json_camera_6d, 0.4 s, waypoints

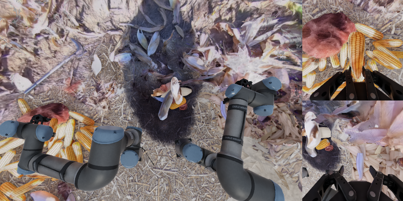R 545 13 957, -17 31 94, 98 -5 19, 87. L -665 228 907, -7 33 94, 99 12 3, 36. Camera 1144, 4 -17 -98
{"right": {"position": [0.545, 0.013, 0.957], "rotation": [-0.103, -0.949, 0.299, 0.981, -0.047, 0.190], "gripper": 0.087}, "left": {"position": [-0.665, 0.228, 0.907], "rotation": [0.105, -0.935, 0.338, 0.992, 0.122, 0.029], "gripper": 0.036}}

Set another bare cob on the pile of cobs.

{"right": {"position": [0.545, 0.013, 0.957], "rotation": [-0.104, -0.949, 0.299, 0.981, -0.047, 0.191], "gripper": 0.088}, "left": {"position": [-0.670, 0.255, 0.904], "rotation": [0.079, -0.938, 0.337, 0.995, 0.096, 0.033], "gripper": 0.000}}
